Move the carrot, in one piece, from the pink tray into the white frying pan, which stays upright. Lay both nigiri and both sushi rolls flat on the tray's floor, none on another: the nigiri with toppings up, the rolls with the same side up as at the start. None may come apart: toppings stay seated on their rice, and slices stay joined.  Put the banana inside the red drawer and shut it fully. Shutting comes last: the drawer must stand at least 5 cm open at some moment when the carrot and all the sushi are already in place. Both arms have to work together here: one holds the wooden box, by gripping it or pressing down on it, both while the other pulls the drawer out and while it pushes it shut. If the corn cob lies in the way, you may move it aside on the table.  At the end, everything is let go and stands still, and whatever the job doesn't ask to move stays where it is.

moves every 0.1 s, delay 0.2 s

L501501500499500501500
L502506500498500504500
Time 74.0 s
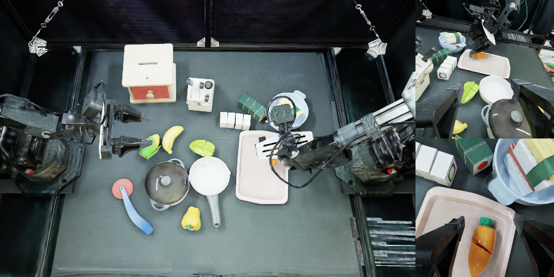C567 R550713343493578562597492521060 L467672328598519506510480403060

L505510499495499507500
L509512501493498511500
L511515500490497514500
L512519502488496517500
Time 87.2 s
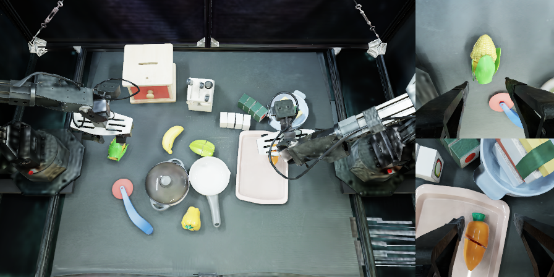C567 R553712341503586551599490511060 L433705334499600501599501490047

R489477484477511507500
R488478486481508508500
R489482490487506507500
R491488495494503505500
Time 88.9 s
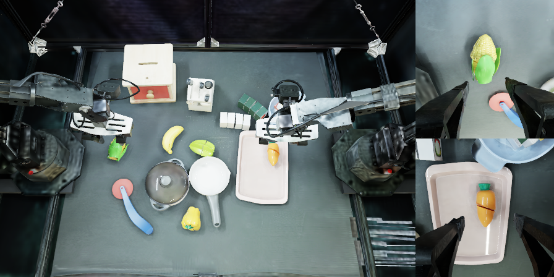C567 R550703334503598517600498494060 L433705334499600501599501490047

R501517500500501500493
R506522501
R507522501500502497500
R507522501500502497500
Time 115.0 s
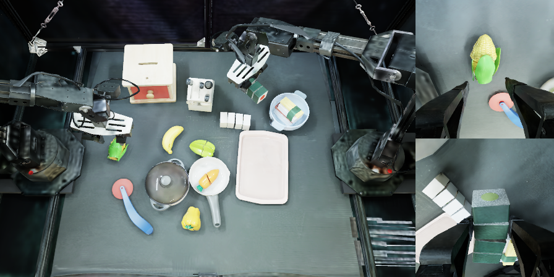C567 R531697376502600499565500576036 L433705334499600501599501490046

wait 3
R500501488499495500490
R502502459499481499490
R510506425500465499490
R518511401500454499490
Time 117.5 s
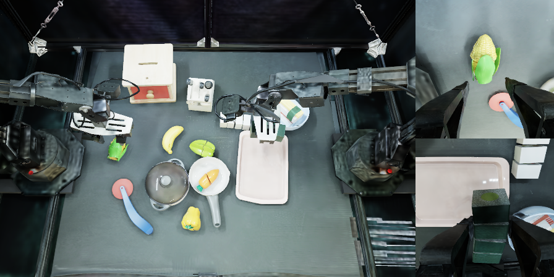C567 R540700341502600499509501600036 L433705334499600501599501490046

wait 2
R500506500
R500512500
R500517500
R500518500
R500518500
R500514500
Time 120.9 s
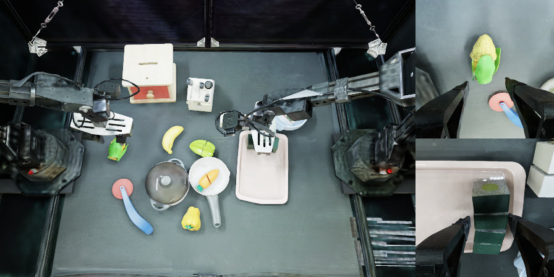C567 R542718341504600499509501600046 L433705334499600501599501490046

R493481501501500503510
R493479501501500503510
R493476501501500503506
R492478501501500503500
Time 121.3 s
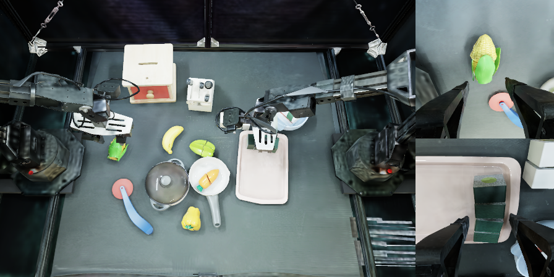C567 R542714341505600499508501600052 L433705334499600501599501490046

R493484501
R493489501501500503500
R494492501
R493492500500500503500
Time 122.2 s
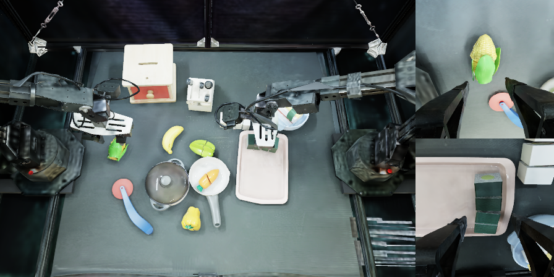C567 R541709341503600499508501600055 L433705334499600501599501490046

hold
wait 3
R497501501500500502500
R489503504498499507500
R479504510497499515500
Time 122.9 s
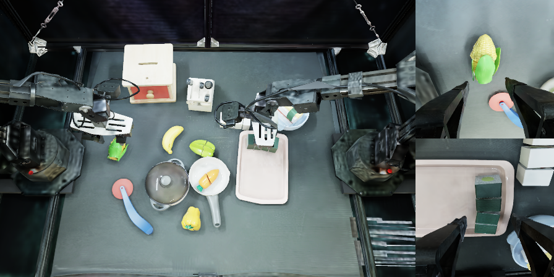C567 R540708341501600499508501600055 L433705334499600501599501490046

R473504518497501522500
R471502528500504525500
R472498534503506526500
R478495538505507524500
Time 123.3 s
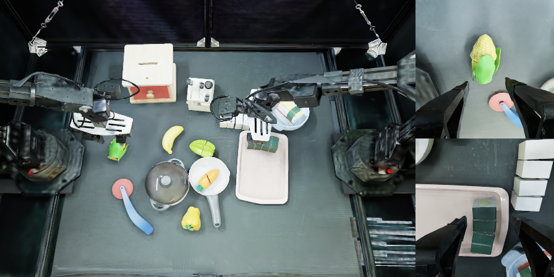C567 R531708344481598496505505600055 L433705334499600501599501490046

R485494536506507520500
R492496527504506513500
R499500514502504506500
R503503504
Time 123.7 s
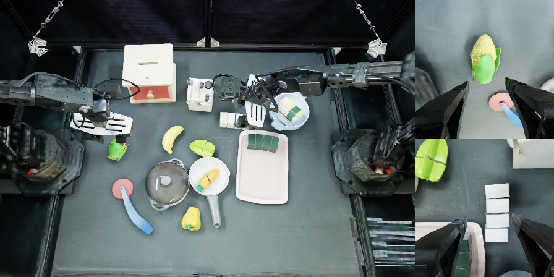C567 R522706355456590502509502600055 L433705334499600501599501490046

R505504500
R505504499
R505504499
R505504499
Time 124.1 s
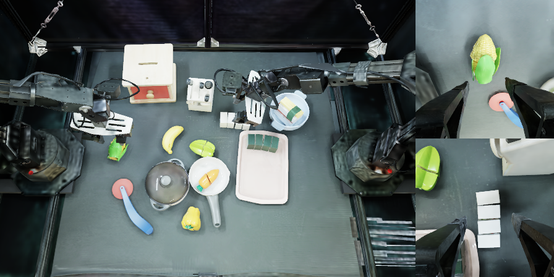C567 R520705359451587506512500599055 L433705334499600501599501490046

R504503499
R503502499
R502501501
hold
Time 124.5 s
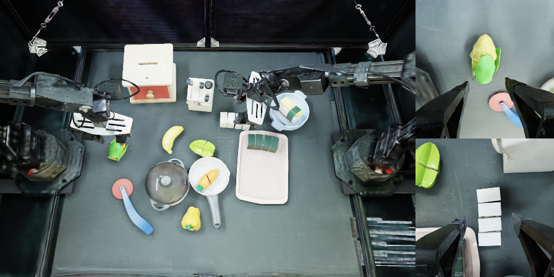C567 R521706358451587505512501599055 L433705334499600501599501490046

hold
hold
hold
hold
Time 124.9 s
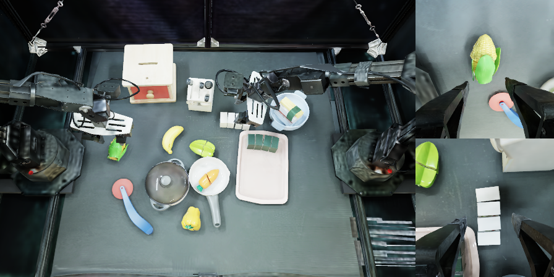C567 R522706359451587505512501599055 L433705334499600501599501490046

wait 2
R500507500
R500512500
R501518500
R501521500
R501522500
R501522501
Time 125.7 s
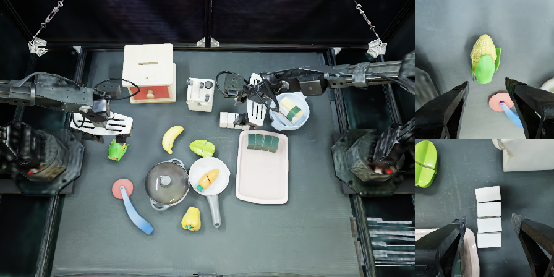C567 R521709359451587506512501599055 L433705334499600501599501490046

R501522501
R501518500
R501518500
R501519500
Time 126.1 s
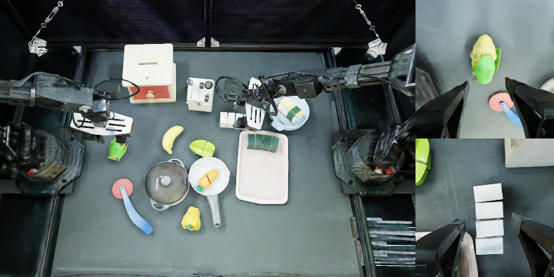C567 R521714359450587506512500599055 L433705334499600501599501490046

R501521500
R502516499
R502510499
R502506499499501498495
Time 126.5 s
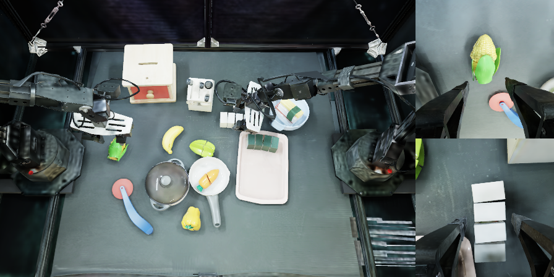C567 R521719359450587506512500599055 L433705334499600501599501490046

R502506499499500498495
R502506499
R501505499
R501504499
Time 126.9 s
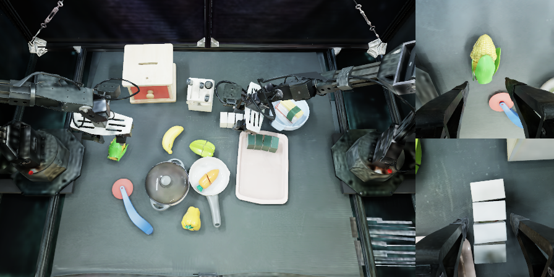C567 R522720359451587506513501599051 L433705334499600501599501490046

hold
R499500500500500500493
R499500500500500500493
hold
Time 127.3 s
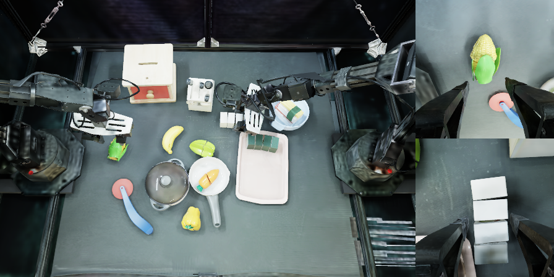C567 R522721359452588505513501599049 L433705334499600501599501490046

hold
hold
hold
R499499500500500500483
R499498500500500501483
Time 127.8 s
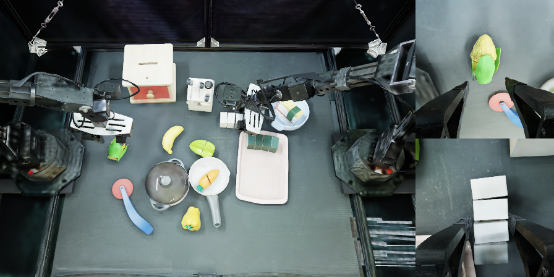C567 R522722359452588505513501599044 L433705334499600501599501490046

R499498500500500501490
R499499501500500501491
R499498501501500500491
R500493503
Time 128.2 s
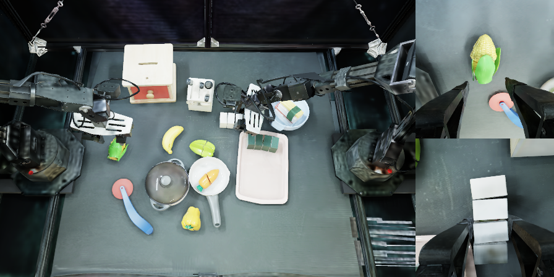C567 R522721359452588505513501599037 L433705334499600501599501490046

R499487504
R498482505
R498478507
R499479507
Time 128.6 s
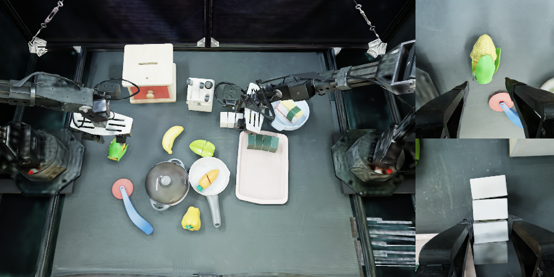C567 R522720359453588505512501599037 L433705334499600501599501490046

R499478507
R499479507
R499478506
R499478504
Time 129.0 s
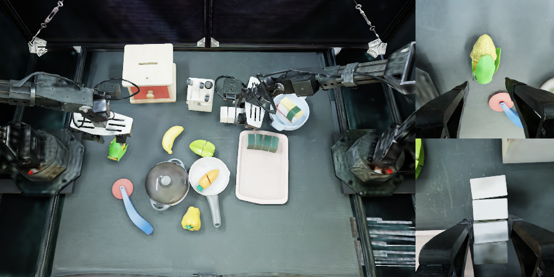C567 R522715361453588505512501599037 L433705334499600501599501490046

R499482503
R499489502
R499493502
R498494502
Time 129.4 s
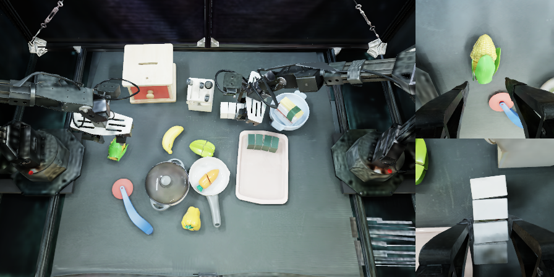C567 R522710361453588505512501599037 L433705334499600501599501490046

R498493502
R499494502
R499495501
R499497501
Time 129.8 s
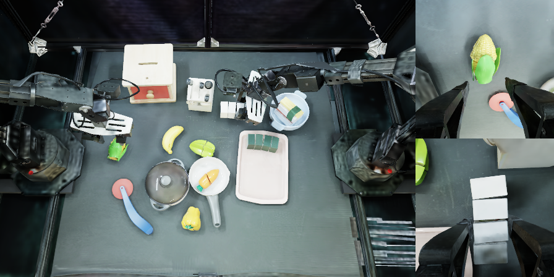C567 R522709362453588505512501599037 L433705334499600501599501490046

hold
hold
hold
hold
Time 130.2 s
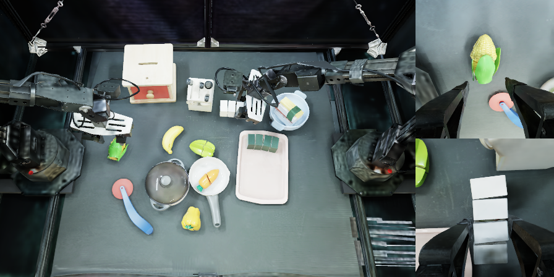C567 R522708362452588506512500599037 L433705334499600501599501490046

R500500498
R500500494
R500500486499500499490
R501502477499499498490
R503504468498497497490
R506506461498496496490
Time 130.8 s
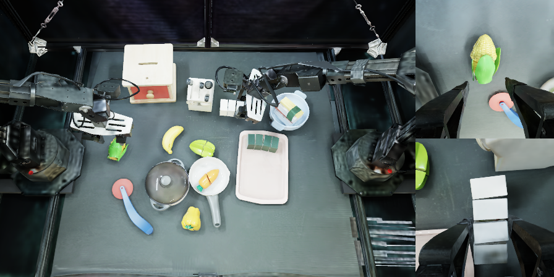C567 R521707361452587506515501599037 L433705334499600501599501490046

R509507457499497495490
R511507454499497495490
R512507453500496495490
R515507454501497495490
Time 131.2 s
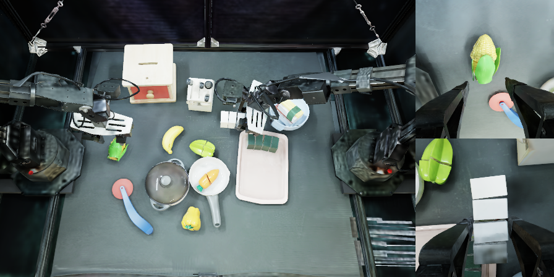C567 R522707350454589504515503599037 L433705334499600501599501490046

R516507454501497495490
R518507454502497496490
R520506457502497497490
R520505460503497498490
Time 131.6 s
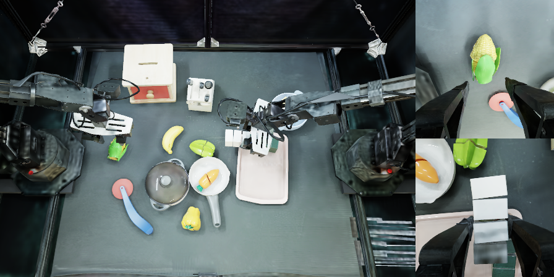C567 R526707335457590504516503599037 L433705334499600501599501490046

R520505463503496498490
R521506465503496499490
R520505468503497500490
R520505471503497500490
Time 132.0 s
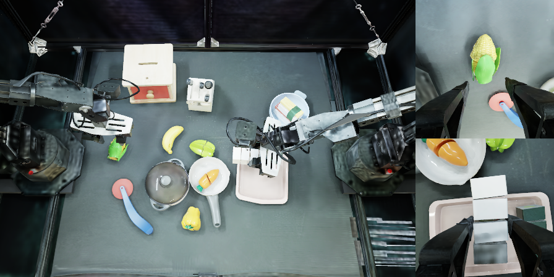C567 R531706322457590506516502599037 L433705334499600501599501490046

R519505474503496500490
R517506478502496501490
R516506481502497501490
R514506485502497500490
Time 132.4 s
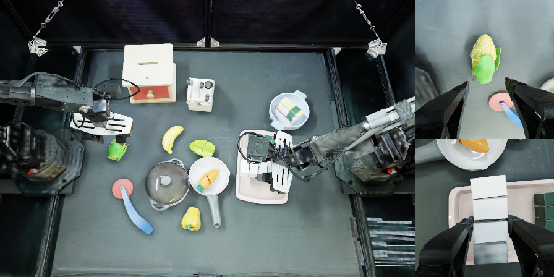C567 R536705313454588506516501599037 L433705334499600501599501490046

R511506488502497500490
R510508493502497499490
R509508497502497498490
R508509498502497497490
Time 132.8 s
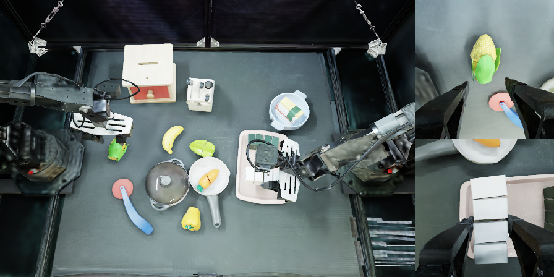C567 R538704308451587506516502599037 L433705334499600501599501490046

R507509498502498497490
R506509498502498498490
R506509498502497498490
R505508499502498498490
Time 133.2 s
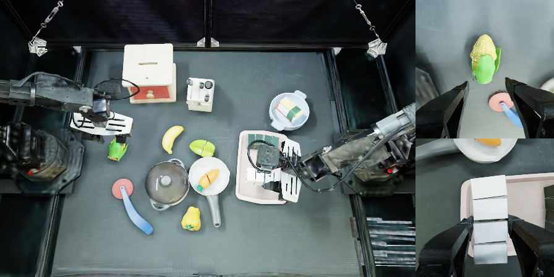C567 R538704308450587506515502599037 L433705334499600501599501490046

R503505500
R502504500
R502503501
hold
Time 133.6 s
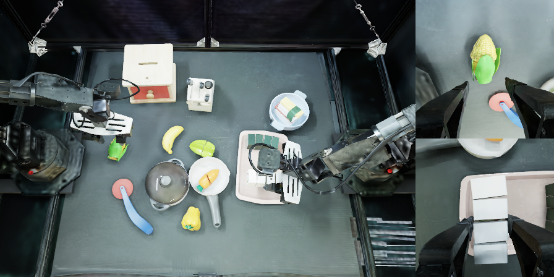C567 R540706308451587506513500599037 L433705334499600501599501490046

hold
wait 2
R499506499
R499512498
R499514496
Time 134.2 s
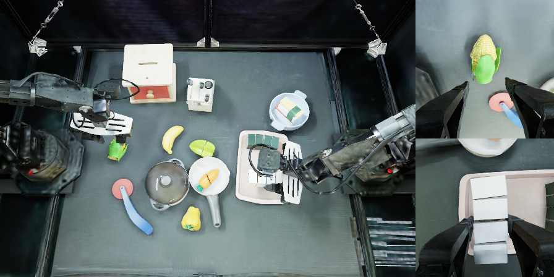C567 R540706308452587507513500599037 L433705334499600501599501490046

R499515496
R500516498
R500516499
R500515499
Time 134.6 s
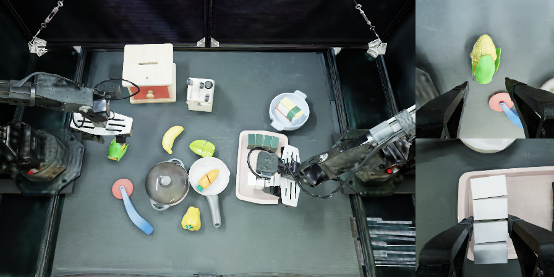C567 R540711307452587507514500599037 L433705334499600501599501490046

R500515499
R501516500
R501516500
R500511499
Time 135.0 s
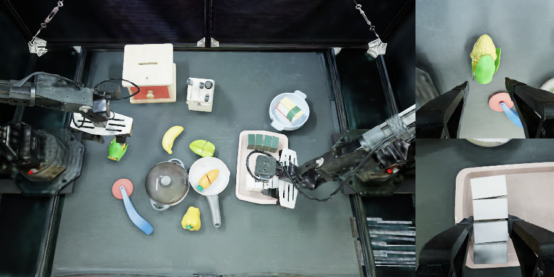C567 R540717307452587507514500599037 L433705334499600501599501490046

R500505500
hold
hold
hold
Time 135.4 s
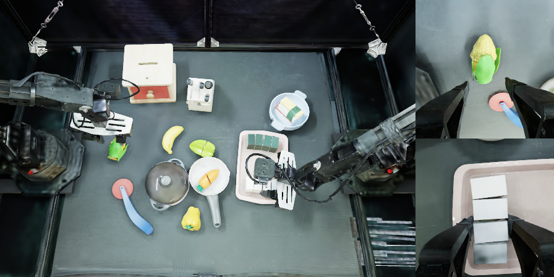C567 R540720307451587507514500599037 L433705334499600501599501490046

R502501501500500499514
R501500500500500500510
R500500501500500500506
hold
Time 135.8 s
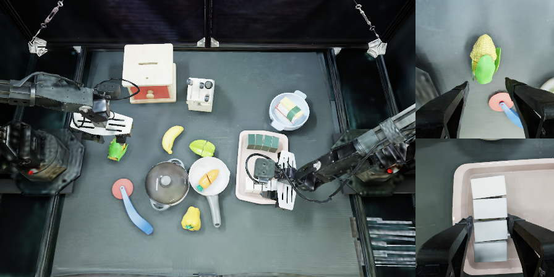C567 R540720307452587507513500599043 L433705334499600501599501490046

hold
hold
R500494500
R501488500
R500482500
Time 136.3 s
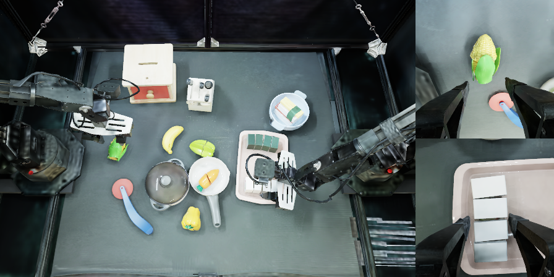C567 R540720307452587507513499599047 L433705334499600501599501490046

R497479500
R495477499
R493482497
R493482498499501502513
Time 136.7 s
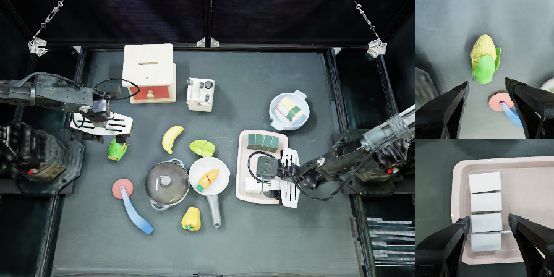C567 R542716308453588507512498599047 L433705334499600501599501490046

R493479497499500502513
R493477497499500502508
R493479497498501502500
R494485498498501502500
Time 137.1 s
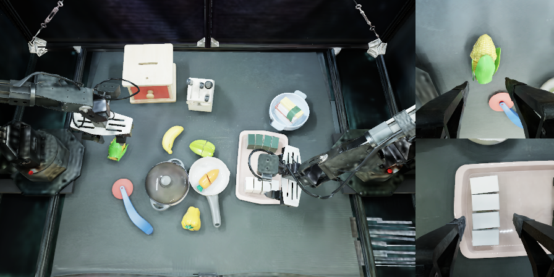C567 R542712308454588508513498599059 L433705334499600501599501490046

R494489498
R492491498499500503500
R493492498
R493492498
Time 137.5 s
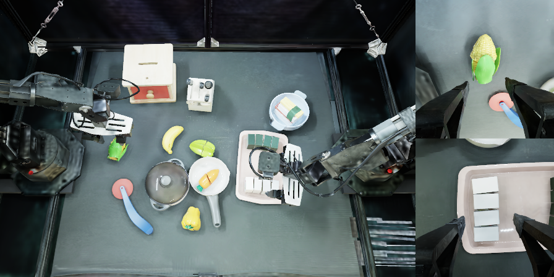C567 R542709307454589507513499599059 L433705334499600501599501490046

R492492498
R494494498
R496496499
R498498500
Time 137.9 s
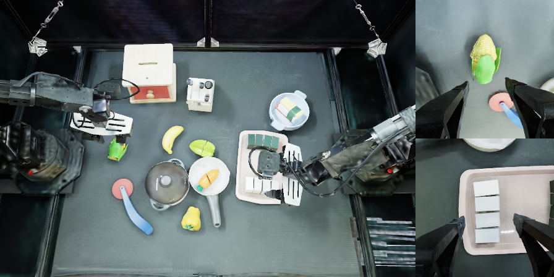C567 R541708307453588506513499599059 L433705334499600501599501490046

hold
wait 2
R499500504500502499500
R499499515501506498500
R500499532502511495500
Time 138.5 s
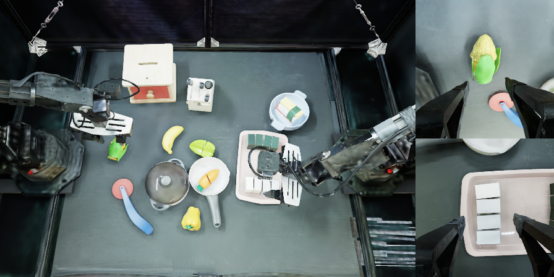C567 R540707307452587506513500599059 L433705334499600501599501490046

R503499548503516492500
R507498560502520489500
R514498566501523487500
R522498568498526485500
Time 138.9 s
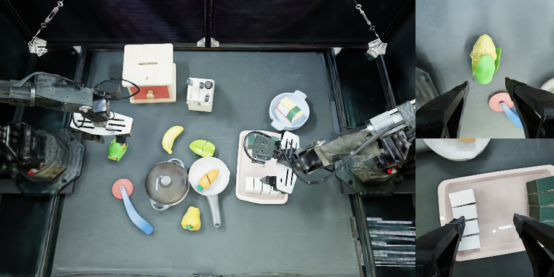C567 R540706318458590515526496597059 L433705334499600501599501490046

R530497566495526484500
R535495560492525484500
R538495552489524485500
R538494543486522488500
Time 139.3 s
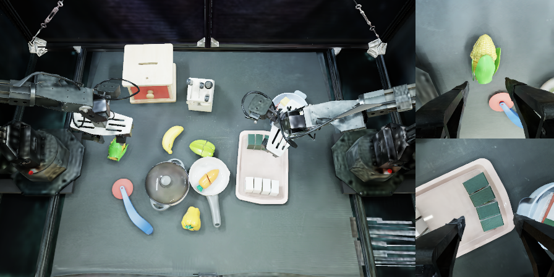C567 R546704342479595522552491585059 L433705334499600501599501490046

R536493533485520490500
R532492525485517493500
R526493517486513495500
R520494512489510497500
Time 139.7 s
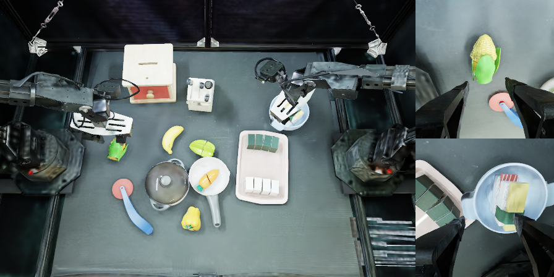C567 R559701358497599511571494570059 L433705334499600501599501490046

R512496506492506499500
R505499501496502499500
R501501498
R499502498
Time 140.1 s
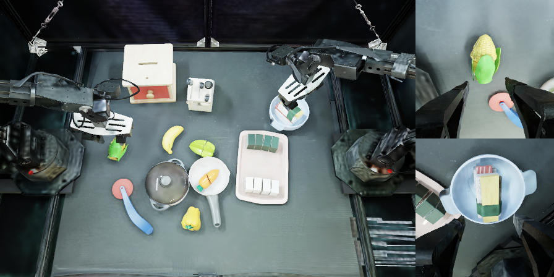C567 R565698362501600501579499562059 L433705334499600501599501490046

R500502498
R500502498
R500502498
hold
hold
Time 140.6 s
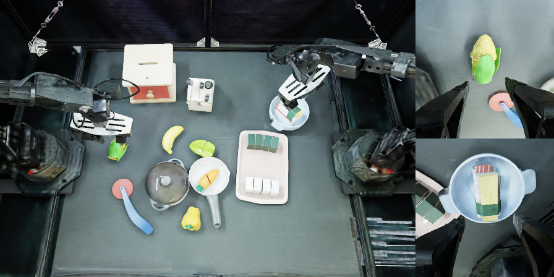C567 R565698362501600500579499562059 L433705334499600501599501490046

hold
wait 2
R498502505
R496504510500501500500
R497503510
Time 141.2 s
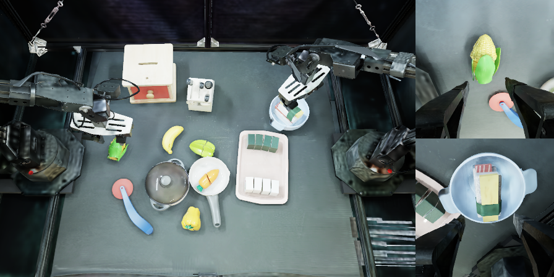C567 R565699362502600499579499562059 L433705334499600501599501490046

R500508506
R501512503
R502516502
R505520500
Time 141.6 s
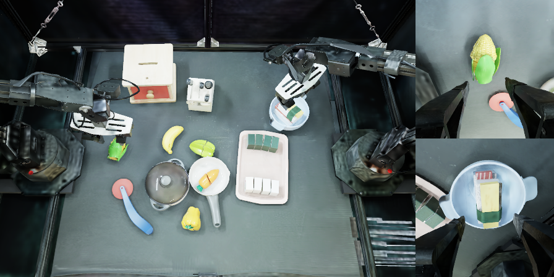C567 R563700364501600499579500562059 L433705334499600501599501490046

R506520499
R506519499
R506520499
R506520499
